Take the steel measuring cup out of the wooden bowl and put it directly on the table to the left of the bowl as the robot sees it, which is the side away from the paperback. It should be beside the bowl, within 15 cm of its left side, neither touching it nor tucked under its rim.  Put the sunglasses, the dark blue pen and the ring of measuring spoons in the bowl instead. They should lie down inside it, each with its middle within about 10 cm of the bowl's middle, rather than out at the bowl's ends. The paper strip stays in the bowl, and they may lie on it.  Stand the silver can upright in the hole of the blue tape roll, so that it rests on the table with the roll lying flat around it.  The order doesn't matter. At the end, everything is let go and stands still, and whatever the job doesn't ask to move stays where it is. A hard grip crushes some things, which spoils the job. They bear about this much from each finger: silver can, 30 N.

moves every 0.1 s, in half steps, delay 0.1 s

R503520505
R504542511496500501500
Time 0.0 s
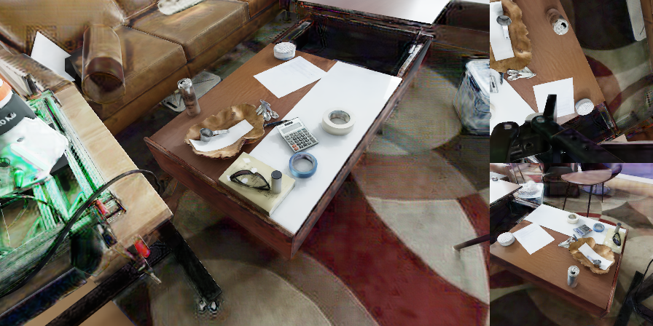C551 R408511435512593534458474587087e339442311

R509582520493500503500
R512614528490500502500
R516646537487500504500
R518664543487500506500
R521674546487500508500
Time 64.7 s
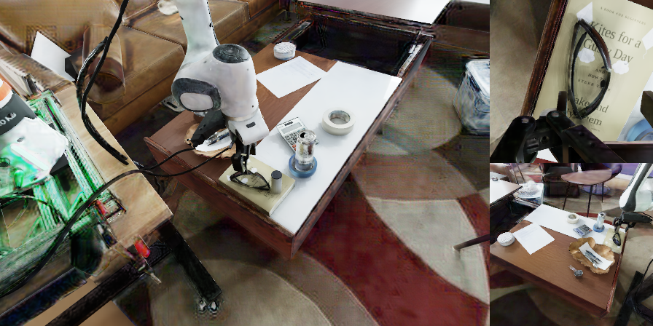C551 R486647367500600500535500594070e448482363

R499562496
R500574498500504498500
R502576498
R504568501
R505550505502504498500
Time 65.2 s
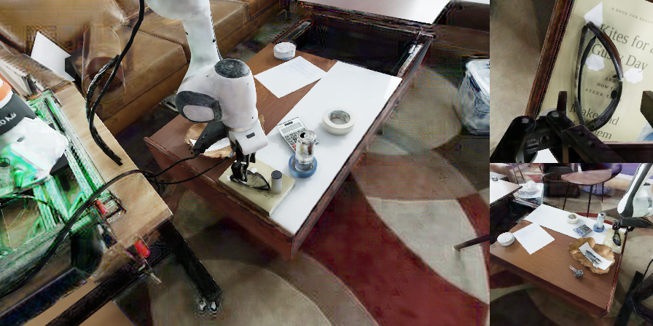C551 R485657366499600499536501593070e450489364

R507540507
R509532509
R507528509
R505528507
R503526507
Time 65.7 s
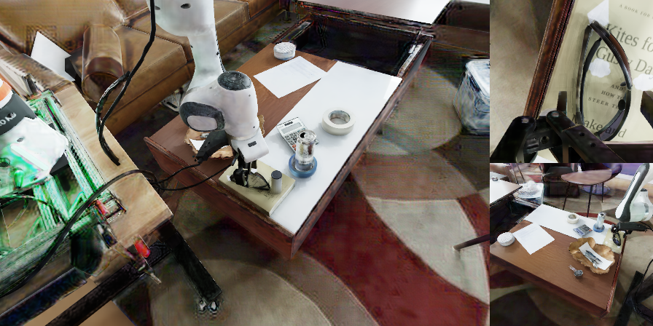C551 R486663366499600499536501593070e451496364

R501526506
R501526506
R501520506
R501516508
R503510509
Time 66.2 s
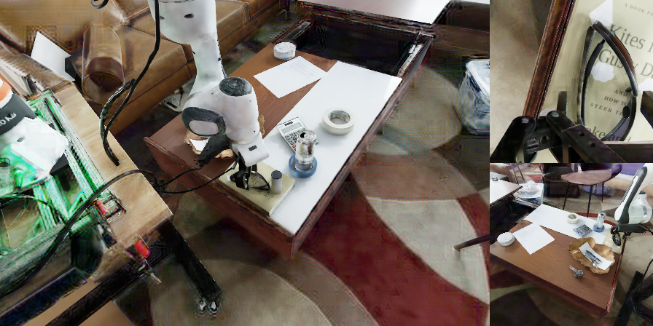C551 R486666366500600499536501593070e452499364

R503506509
R501504508
R499504508
R499504506
R499504504
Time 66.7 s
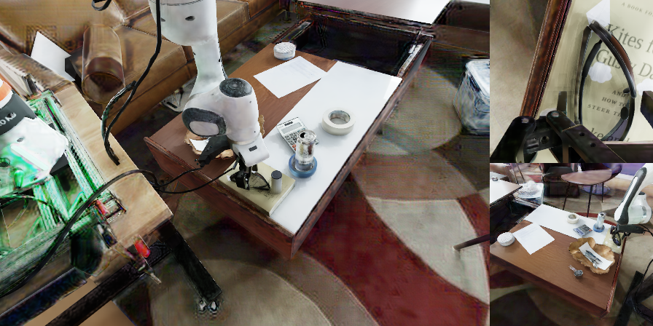C551 R486667367500600500536500593070e452500363

hold
hold
hold
hold
R500500500500500500460
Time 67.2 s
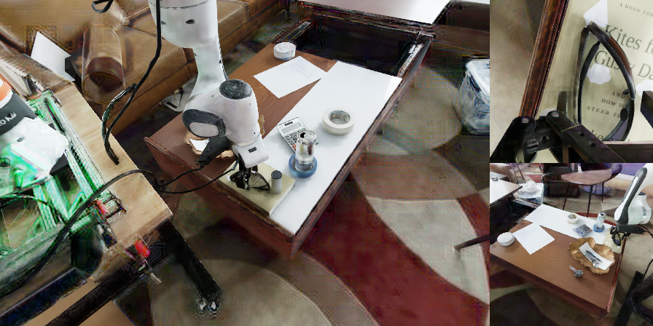C551 R486667367500600500538500593070e452500362

R500500500500500500460
R500500500500500500460
R498500498500500500460
R498500498500500500460
R498500498500502500460
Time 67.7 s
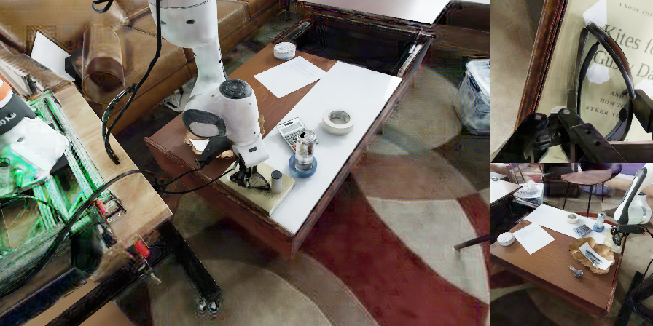C551 R486667367500600501537499593055e452500362

R498500500498502500460
hold
hold
hold
hold
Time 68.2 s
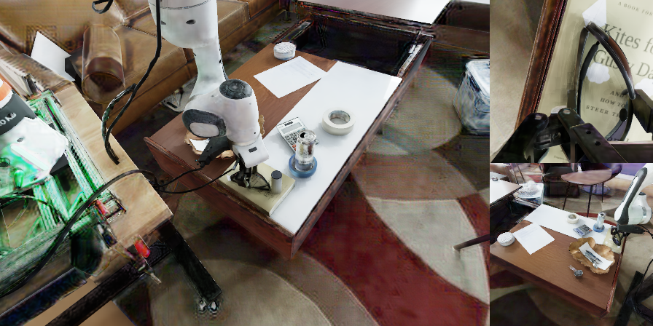C551 R486667367500600501538499593055e452500362

R498480500
R498458500
R496432499
R496408497
R496416497
R493434495
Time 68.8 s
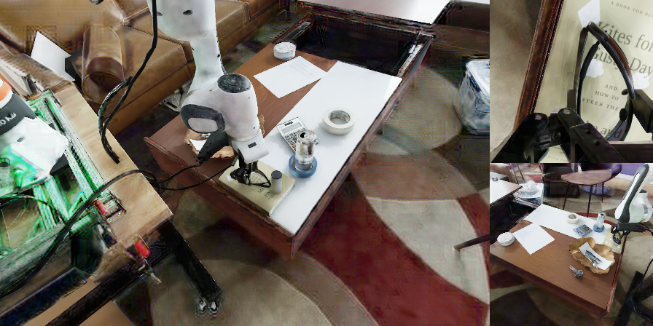C551 R487661368502600501538499593055e452496363

R489456494
R487472492
R489478494
R491480495
R494480497
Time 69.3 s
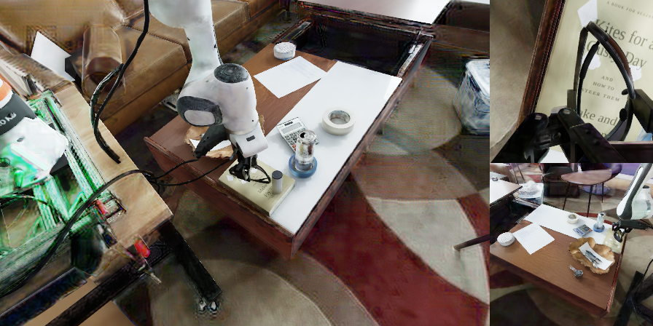C551 R486658367502600500537499593055e451491363

R496484499
R498490502
R498496500
hold
R500504498
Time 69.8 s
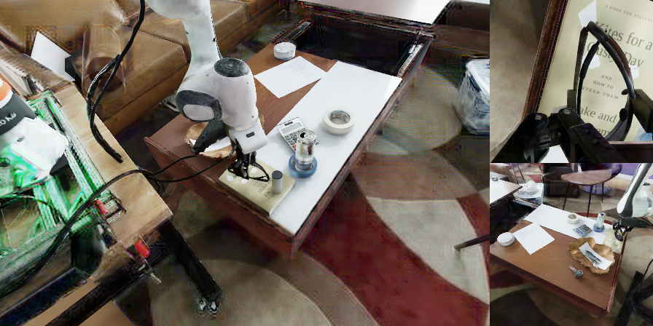C551 R486655367500600500538500592055e450488364

R500506498
R502504500
R502504500
R502504500
R502504500
R502504500
R502504500
R491504521502488500490
R481504544502476500490
R459502583502456500490
R441500616500440500490
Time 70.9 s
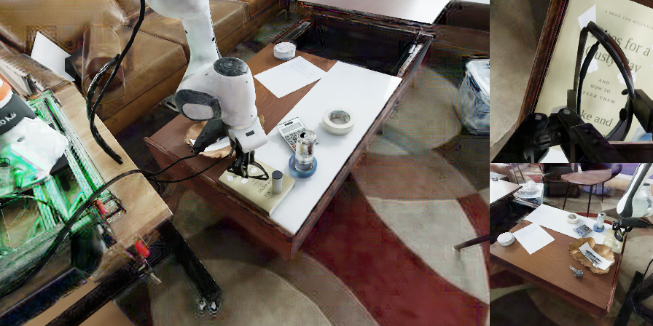C551 R484655371499600500530500595055e448488367

R425498642500426500490
R419494657498418498490
R416492661501412496490
R419488657501410494490
R436512628501422494490
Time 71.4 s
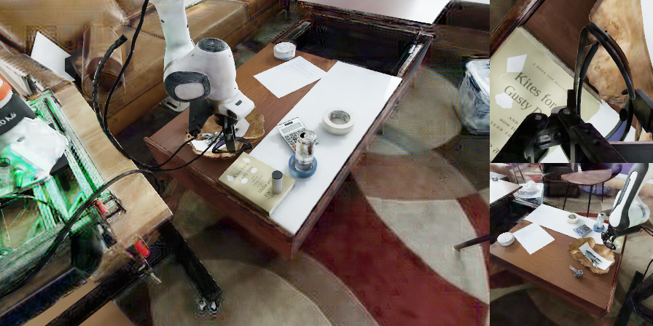C551 R470656398498600500486499599055e442488382

R452536600501436494490
R481552556501458496490
R502568525501476496490
R516568504501488496490
R520564499501492496490
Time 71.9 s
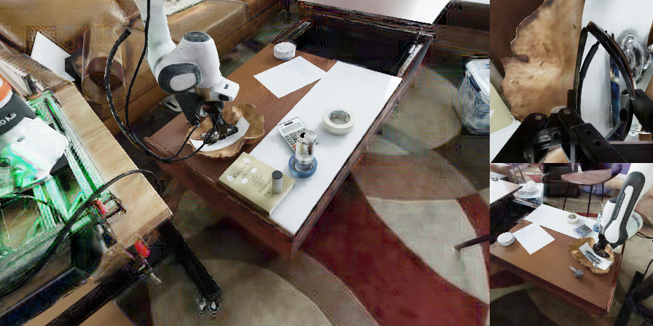C551 R459661414498600499456500590055e434492394

R520546503503494494490
R517530509503496494490
R515518510503496494490
R513510510503496496490
R511508508503496496490
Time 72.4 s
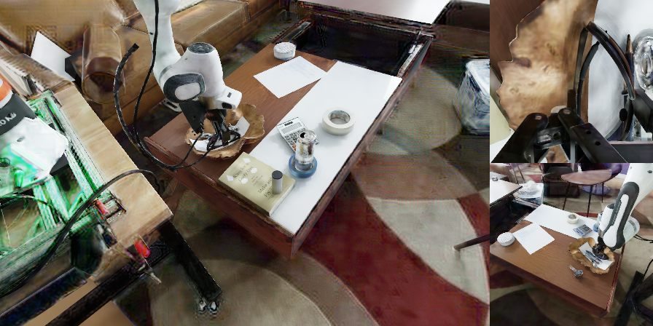C551 R461667413498600499455500589055e435499394

R509506507503496496490
R507506505
R504506503
R502504500
hold
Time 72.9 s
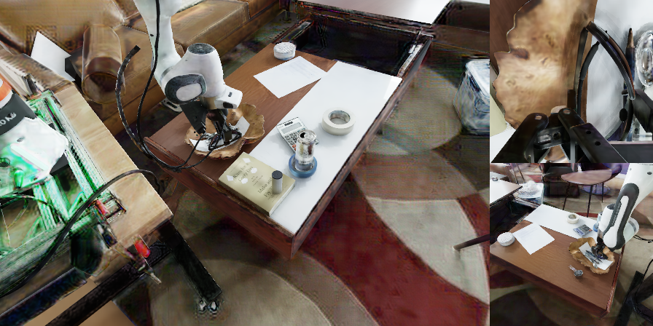C551 R462668414500600499452500588055e435500394

hold
hold
hold
hold
hold
R498498500500502500514
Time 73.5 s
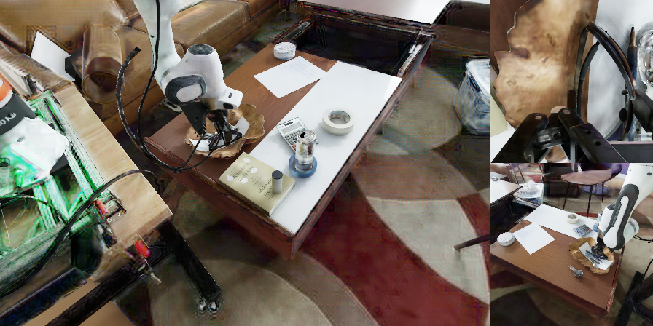C551 R462668414500600500453500588055e436500394

R498498502500502500513
R498498502500500500513
R498498502500500500507
hold
hold
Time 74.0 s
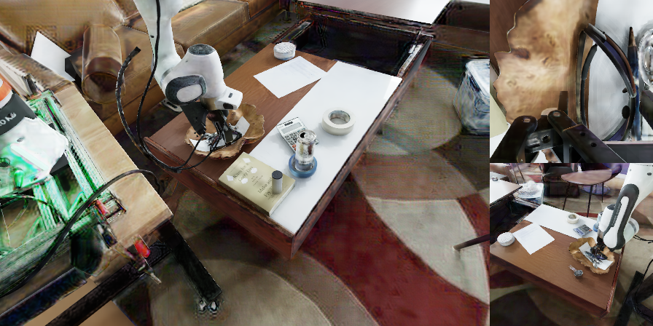C551 R462668413500600500453500589068e436500394

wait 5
R498480500
R498460500
R498436498
R496416497
R493386495
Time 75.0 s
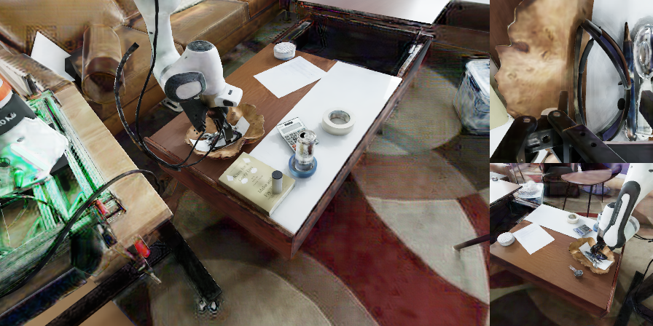C551 R463663415501600501453500588068e435494393

R489364492
R486350488
R482342485497500506500
R482360483495500505500
R483382481495502505500
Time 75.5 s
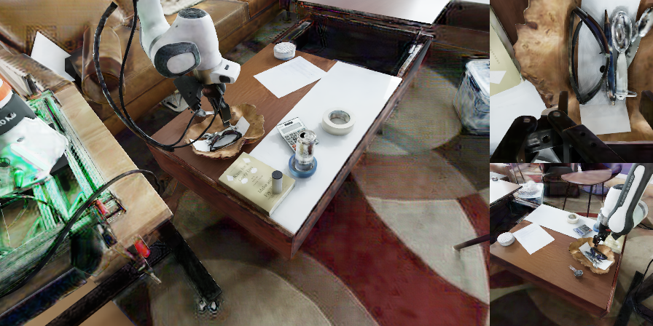C551 R464640416502600502453499588068e431477390

R483422481495502505500
R485456481495502503500
R486480484495502503500
R490492486
R494494489
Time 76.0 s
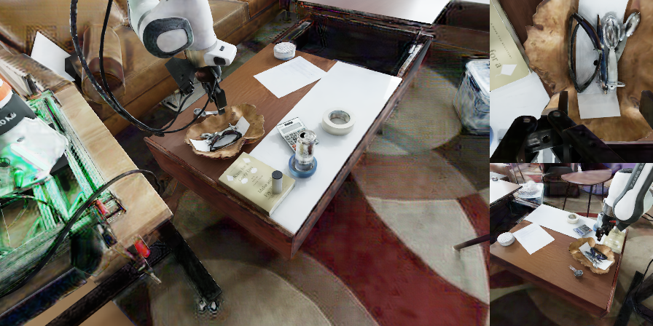C551 R462632415501600502453499588068e426466387

R497494493
R499494496
R498492498
R500494500
hold
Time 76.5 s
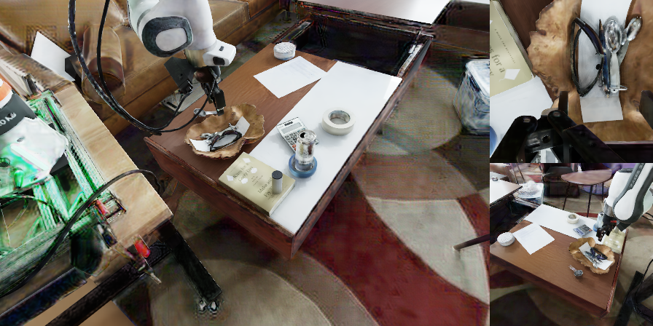C551 R462631414500600500454500589068e425466388

hold
hold
hold
hold
hold
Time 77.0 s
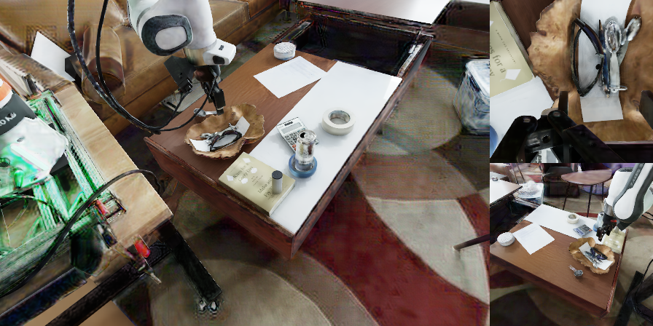C551 R462631414500600500454500589068e425465388

hold
hold
hold
hold
hold
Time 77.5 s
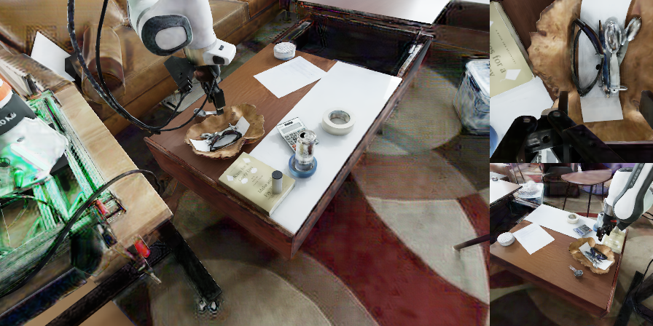C551 R462631414500600500454500589068e425465388

hold
hold
hold
hold
hold
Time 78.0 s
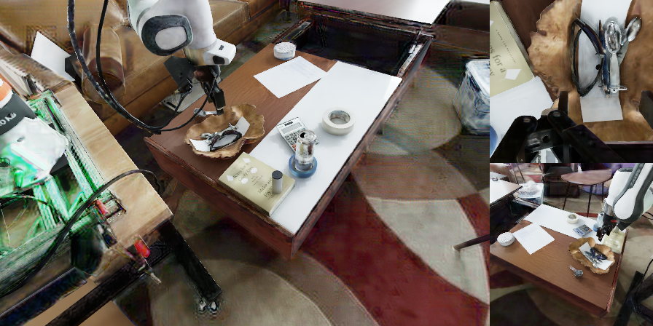C551 R462631414500600500454500589068e425465388

done
